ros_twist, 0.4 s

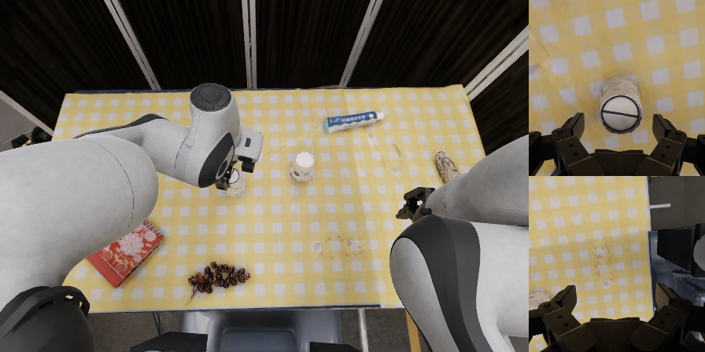R 325 -257 309, -4 1 -100, -100 0 4, 85. L 522 106 108, 0 1 -100, -99 14 1, 75. Camera 220 -5 853, 37 2 -93, 7 -100 0

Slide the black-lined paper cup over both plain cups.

right_twist: {linear: {x: 0.000, y: 0.000, z: 0.000}, angular: {x: 0.00, y: 0.00, z: 0.00}}
right_gripper: {position: 0.085}
left_twist: {linear: {x: -0.003, y: -0.003, z: -0.014}, angular: {x: 0.00, y: 0.00, z: 0.00}}
left_gripper: {position: 0.075}
